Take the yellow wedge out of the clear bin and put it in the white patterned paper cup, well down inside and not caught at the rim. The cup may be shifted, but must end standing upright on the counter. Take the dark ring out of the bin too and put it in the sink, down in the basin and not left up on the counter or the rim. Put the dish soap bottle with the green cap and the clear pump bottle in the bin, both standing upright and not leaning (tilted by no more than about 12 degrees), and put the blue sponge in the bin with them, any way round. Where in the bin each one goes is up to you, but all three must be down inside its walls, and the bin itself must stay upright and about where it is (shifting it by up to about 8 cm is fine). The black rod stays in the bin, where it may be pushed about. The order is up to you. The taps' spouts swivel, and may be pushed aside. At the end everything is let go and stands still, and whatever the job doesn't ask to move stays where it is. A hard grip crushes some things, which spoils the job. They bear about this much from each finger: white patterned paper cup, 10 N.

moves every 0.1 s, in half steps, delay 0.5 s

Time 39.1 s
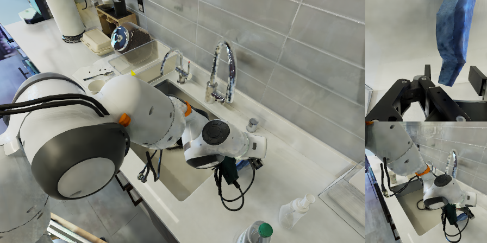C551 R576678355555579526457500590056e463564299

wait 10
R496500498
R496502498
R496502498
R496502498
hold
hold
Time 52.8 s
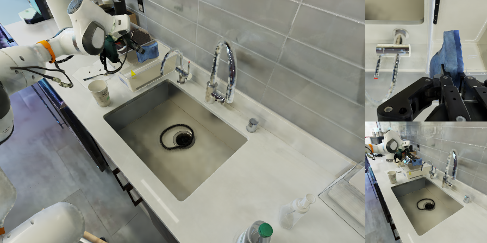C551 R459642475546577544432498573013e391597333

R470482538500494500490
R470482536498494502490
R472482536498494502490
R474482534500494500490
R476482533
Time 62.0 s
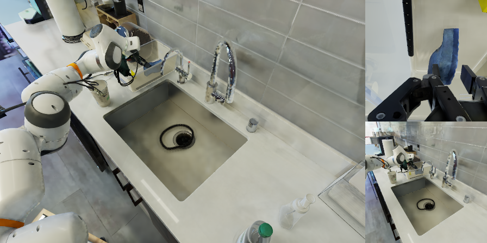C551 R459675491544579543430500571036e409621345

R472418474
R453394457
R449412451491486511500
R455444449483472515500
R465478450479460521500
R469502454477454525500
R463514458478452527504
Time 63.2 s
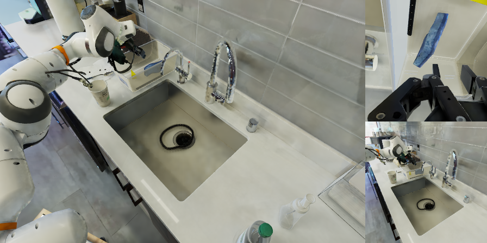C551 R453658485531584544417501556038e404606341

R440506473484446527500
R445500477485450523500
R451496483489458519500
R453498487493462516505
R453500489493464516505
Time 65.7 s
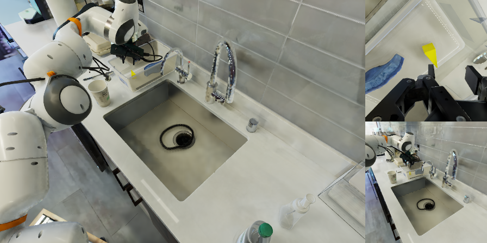C551 R438660476480595524402480497048e424602343

R501504518513474485500
R501506522515468479500
R501510522517462475500
R501514520516460473500
R501542520513468477500
R501568518509478481500
R503570512505488486500
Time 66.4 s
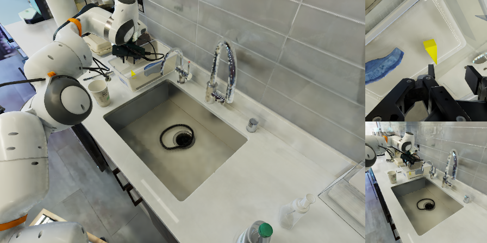C551 R438661478481594527402485485047e424603343

R502578508501494490500
R500572502500496492500
R498564502
R498554502
R498542504
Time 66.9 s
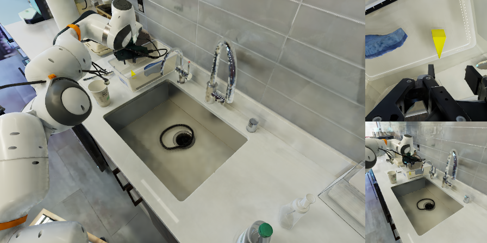C551 R437668483485594532406497466047e422606344

R498534504
R498526504
R498520504
R498516506
R498516506
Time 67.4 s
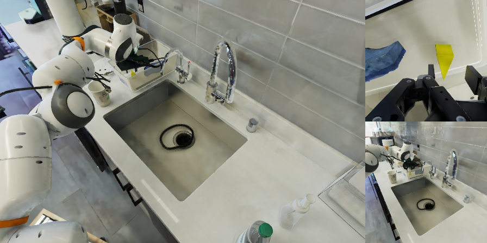C551 R436681483487594531406499465047e422612345

R498516506
R500516506
R500510506
R500504506
R500500506
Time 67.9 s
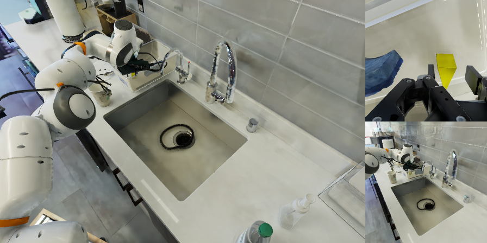C551 R436685483488594531406499465047e421614346

R500496506
R500496504
R500498504
hold
hold
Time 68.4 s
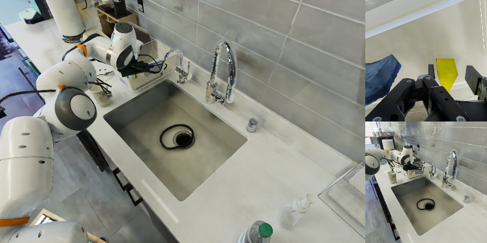C551 R436688484488594531406499465047e421615346

hold
hold
R502500500500500500460
R502500500500500500460
R500500500500500500460
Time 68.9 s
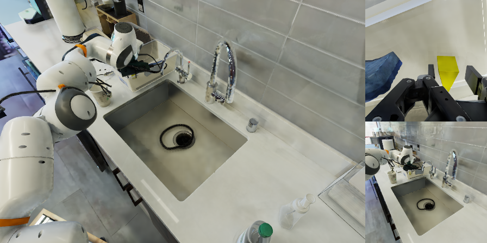C551 R436687484488594532406500465047e421615346

R500500500500500500465
R500500500500500500475
R500500500500500500477
R500500498500500500476
R500500498500500500477
R500500498
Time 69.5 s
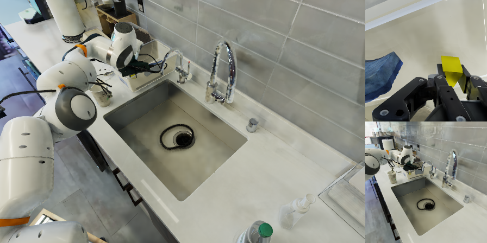C551 R436687484488594532406500465023e422615346

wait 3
R508476496
R518452491
R531410484
R545372475
R552350465
R551342453492500502490
R526356426486504499490
R500376404480506497490
R466420392476510495490
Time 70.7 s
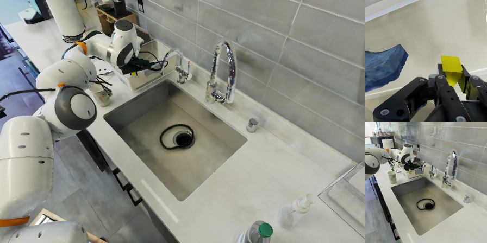C551 R439679486489593535406502465023e422611345

R441454385474512496490
R431480384472516496490e428394434
R452496401476514497490e449418447
R456500402478514499490
R456498400480514499490
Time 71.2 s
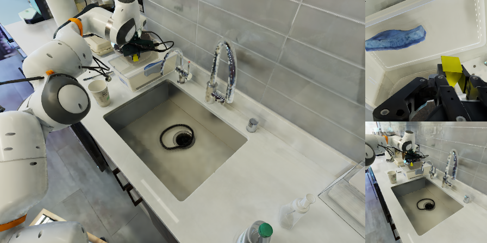C551 R443652478489594532406501465023e420596340

R450498395480516497490
R461494412484514497490
R459494410482516497490
R458496406482518495490
R456500398478520495490
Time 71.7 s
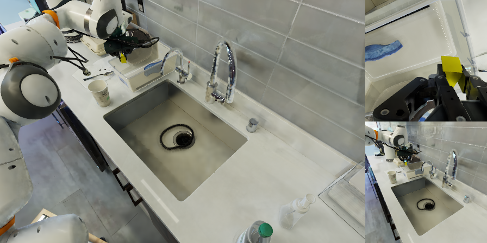C551 R431651465493597522405500469023e411584333

R467498414482516495490
R465498412482516495490
R471498414482516495490e491456452
R473498413482516495490e493456454
R473496417482514497490
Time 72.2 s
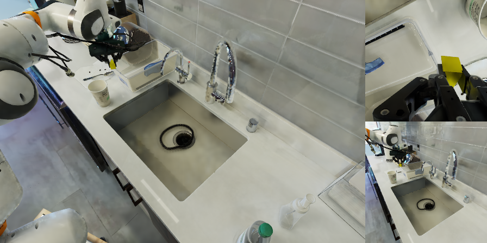C551 R421652454496599515404500474023e405578326

R476496425484514499490
R482496433486512499490
R489494441486512499490
R493494444488512499490
R495492448488512497490
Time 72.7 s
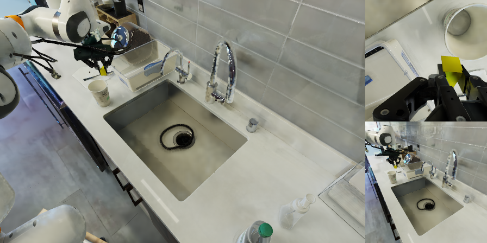C551 R413653445499600508402501478023e401573321

R495492450488510497490
R495492452490510497490
R497492454490510497490
R502492458490510497490
R508490461492510496490
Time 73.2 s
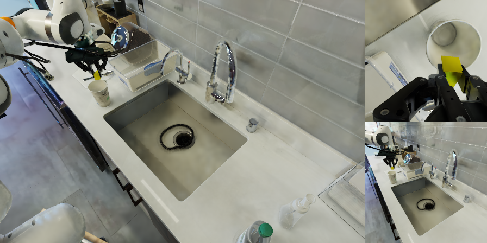C551 R409654440498600505402499480023e400571318

R510490465492510496490
R512490467492508496490
R512490469492508496490
R512488469492508496490
R508488473494508496490
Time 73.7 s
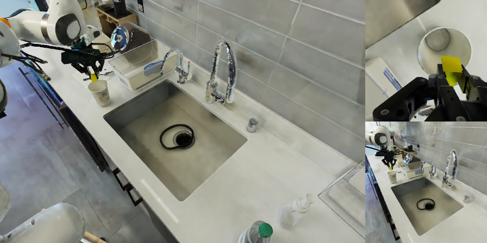C551 R407654438498600503402499481023e399570317

R505490482498506498490
R501496490
R500500496
hold
R502504504
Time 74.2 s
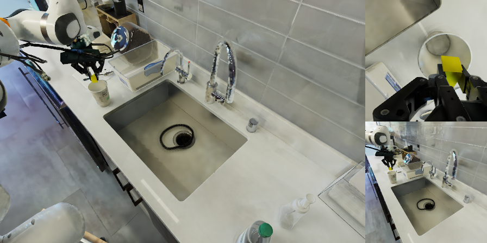C551 R408653435500600500401500484023e399569316

R502502506
R502502506
R500502508
R500502508
R500502508
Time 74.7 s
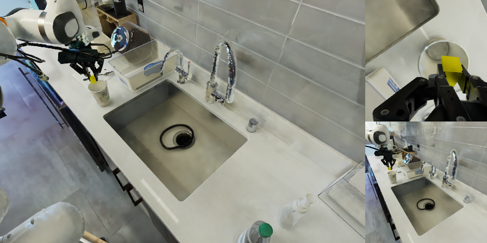C551 R408653433500600500401500485023e400568315

R500502508
R500502508
R500502506
R500502506
R500502504
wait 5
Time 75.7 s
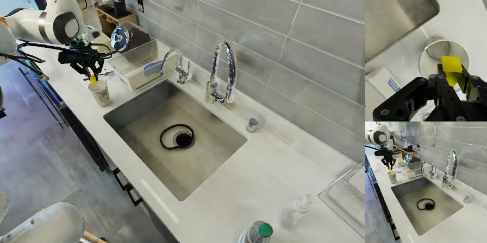C551 R409653434500600500401500485023e399568315

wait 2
R500518502
R500538502
R500556500
R498566498
R496564496
R494554496498498506490
R494544496498498506490
R494528496500498508490
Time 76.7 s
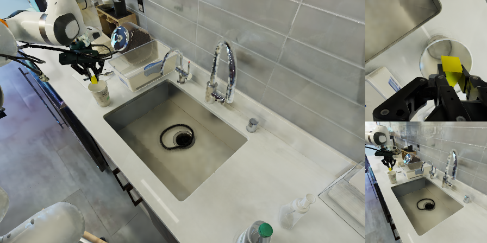C551 R409656435502600501401502485023e399569316

R494522496500498508490
R496522496500498508490
R496524496500498508490
R494526496500498508490
R494528496500498508490
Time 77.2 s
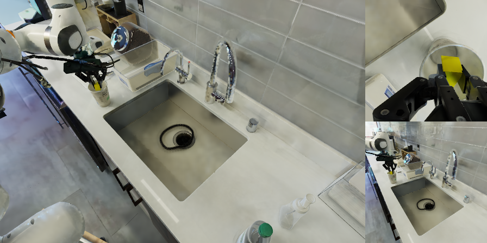C551 R409665435504600500401504486023e396572317

R496524496500498508490
R496518496500498508490
R496512496500498508490
R496510496500498508490
R494508496500498508490
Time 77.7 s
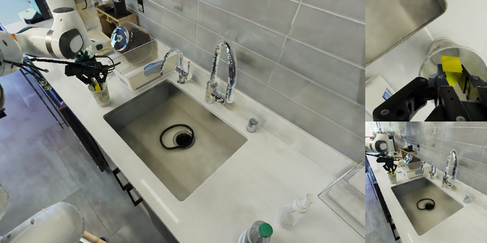C551 R409668435504600500401504486023e396573318

R496506494498498508490
R498502494
R498498494
R496494494
R494494494
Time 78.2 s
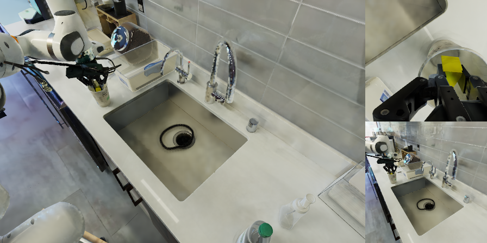C551 R409670435503600500401503485023e396573319

R496494494
R498496496
R500498496
hold
hold
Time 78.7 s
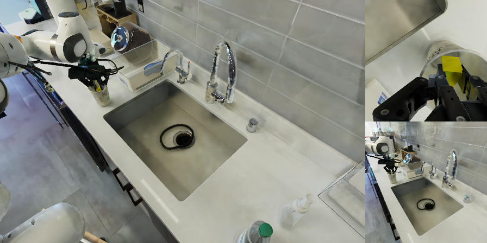C551 R409670435500600500401500484023e397573319

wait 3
R502500498500500498514
R502500498500500498511
R502500498500500498511
R502500500500500498505
hold
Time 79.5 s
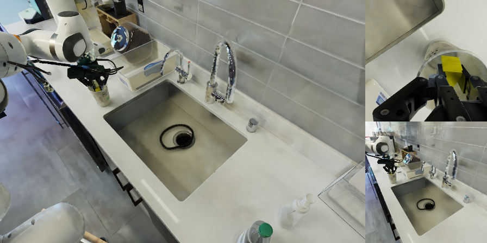C551 R408670434499600500401499485023e397573318

hold
hold
hold
hold
hold
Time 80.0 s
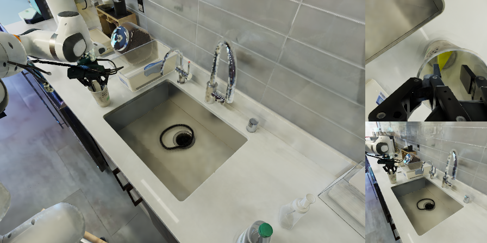C551 R408670434499600500401499485034e397573318

hold
hold
hold
hold
hold
R500472500
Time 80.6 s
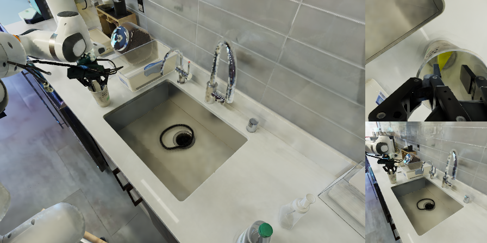C551 R409670434500600500401500484034e397572318

R500444500
R521414481
R542392463
R561408448
R568436436498502506500
R568464428498502506500
R547484439498498506500
R543488441500496506505e551456451
R545488445502496504505
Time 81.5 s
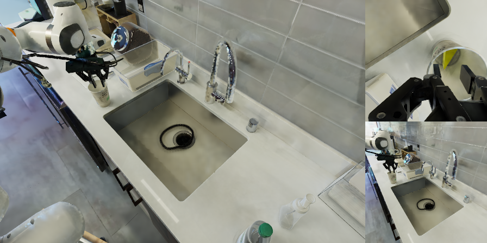C551 R415657432503600501401503484034e400568314

R555484445504496504500
R544484457504496506500
R545482455506496506500
R549480455506494506500
R557480451506494504500
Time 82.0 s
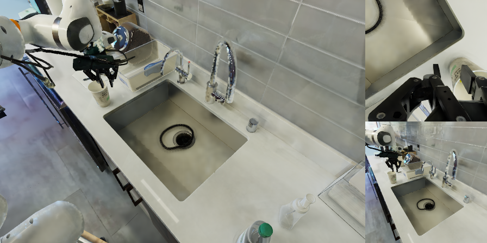C551 R428652421502600498401502486039e407560306

R544482461506494506500
R546482461506496506504
R550482459506496506500
R559482454506494504500
R544484467508496504500
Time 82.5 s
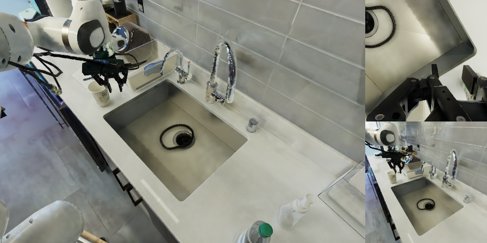C551 R441650410502600497401502487039e417554298

R546482467508496506500
R550482465508496506500
R560480460508498504500
R548484469508498504500
R552482467508506502504
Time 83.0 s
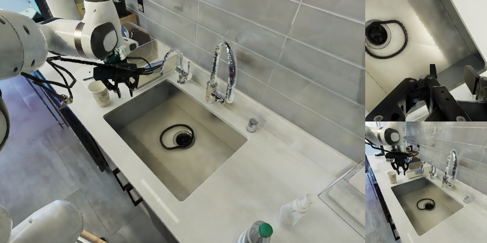C551 R452648402502600496401502486043e425551290

R558482467510512499500
R558482469510516497500e539498446
R564482464512528493500e537498440
R568482464513538487500
R572482464515546481500
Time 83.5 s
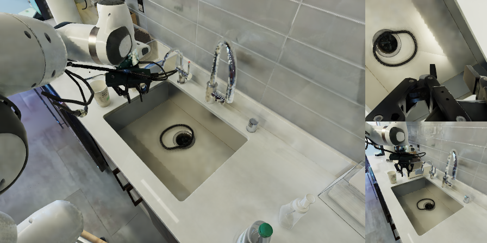C551 R463646393502600497401501485044e436549281

R572484464515548481500
R572484464515550481500
R574484464515550481500
R576486464515552479505
R578488463515552479505
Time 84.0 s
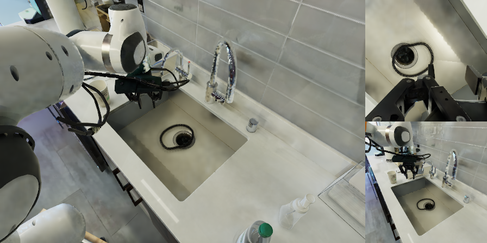C551 R478645383509600498401509505048e443549272

R578490465515552477505
R578492465515552477500
R580492465515552477500
R580492463515552477500
R582494463513550477500
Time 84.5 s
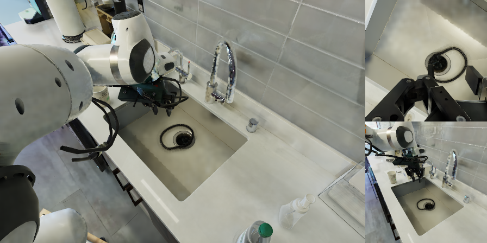C551 R492644375520598498408520534053e445549265

R584494463513550477500
R586494463513552477500
R590496463513552477500
R590498463511552475506
R590500465509552475506e473492548
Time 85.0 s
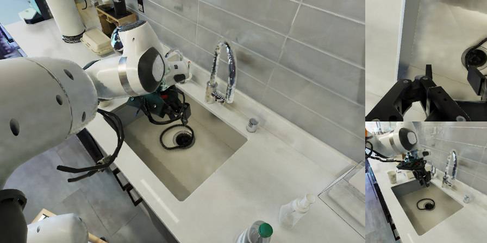C551 R508644365533594494429529564053e444549261

R588500467508552473506e473494556
R588500471506552474500
R591498473506552474500
R593496475506552474500
R595496474506552474500
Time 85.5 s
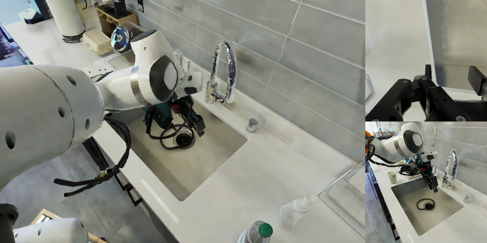C551 R523645355541590487457531585059e443549262

R597496472506552472500
R598498470506552472500
R602498468506552472500
R602498468504552474505
R604500468504552474505
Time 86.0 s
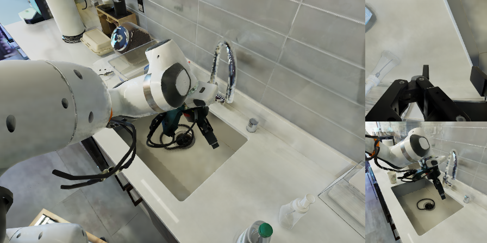C551 R534646347546586478487531594060e441548268

R602502470507552476505
R600504470507552476500
R600506470507552476500
R600506470506554474500
R603506472506554474500
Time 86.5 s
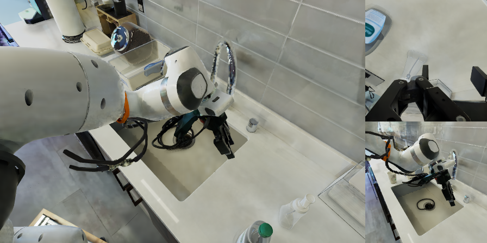C551 R549647338548580465522527594065e441550279

R603508472506552474500
R601508472505550476500
R595510472503548478500
R579508481501538482500
R567506486501534486505e544554562
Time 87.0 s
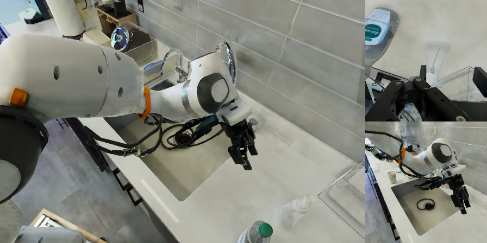C551 R564648327544576452558517580066e444555295

R554506491501530488505e541550550
R546506493501526490500
R540508498502522492500
R532510500502520494500
R526510504502516498500
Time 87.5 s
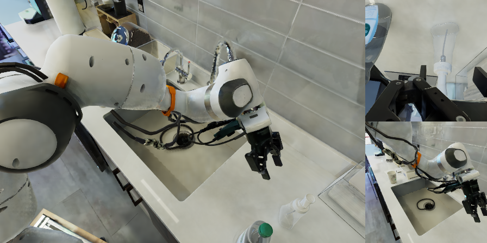C551 R578649321540572444577507564069e449562307

R524510505504516498500
R524512505504514498500
R524512503504514498500
R522512503504514498500
R518512507502512500500
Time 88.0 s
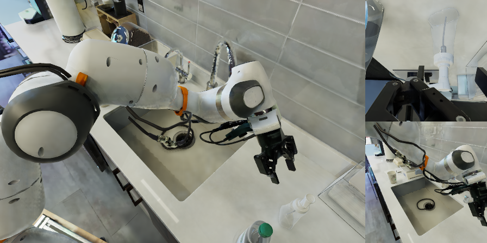C551 R583648318538570440583502555071e452567311

R513512509502508500500
R511512513502506502500
R507514514502506502500
R507512512504506502500
R507512512504504502500
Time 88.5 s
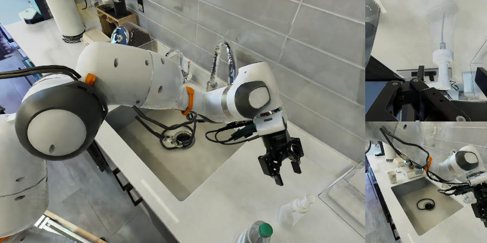C551 R585648316536570438586500550071e454569313

R509510510
R506506506
R502504504
R500500502
hold
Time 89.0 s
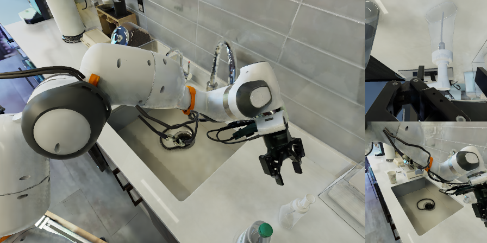C551 R586649317535570438587500549071e455570314

hold
hold
hold
hold
R507512480
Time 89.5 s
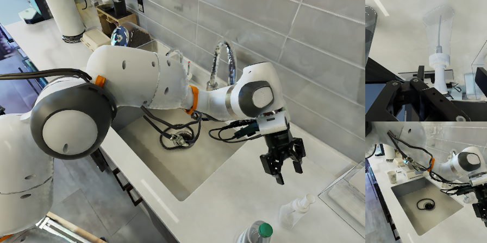C551 R587650318534571438588500548071e457572314

R516524461
R527536444
R533544440
R533544446
R528540456
R522534469500494502500
R519528479500492502500
R517524485502492502500
R515522487502492500500
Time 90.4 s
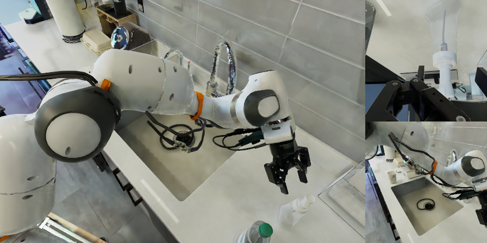C551 R590654309533570437589500546071e459572314

R513520487502492500500
R513520487502492502500
R513520487502492502500
R511518489502492502500
R510516493502494500500
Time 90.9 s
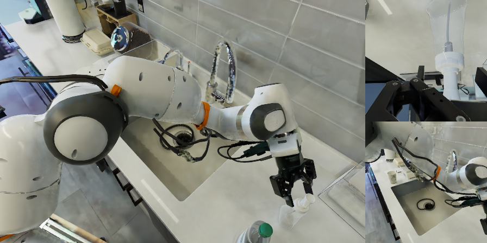C551 R593658304532570436589500545071e462574313

R508514498502494500500
R506512502502492500500
R506512504504492500500
R506510502504494500500
R504510502502494502500
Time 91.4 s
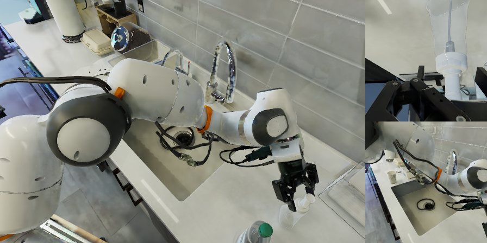C551 R594659301532570436589500545071e463574313

R502508500
R502506500
hold
hold
hold
